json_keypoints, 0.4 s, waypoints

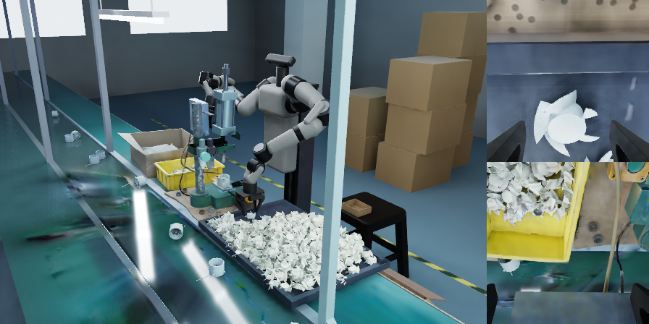R 294 -184 293, 29 2 -96, -2 100 2, 89. L 368 282 42, -1 0 -100, -100 4 1, 56. Camera 1281 1545 823, -54 -77 -34, -82 57 0
{"right": {"points": [259.2, -186.8, 407.8, 294.8, -238.5, 291.8, 292.8, -129.2, 294.1]}, "left": {"points": [369.7, 281.7, 162.2, 330.7, 283.0, 42.6, 406.2, 280.3, 41.8]}}

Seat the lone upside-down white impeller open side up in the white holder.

{"right": {"points": [259.2, -186.8, 407.8, 294.8, -238.4, 291.8, 292.9, -129.3, 294.1]}, "left": {"points": [370.2, 280.7, 153.4, 332.0, 282.0, 33.5, 407.8, 279.1, 33.4]}}
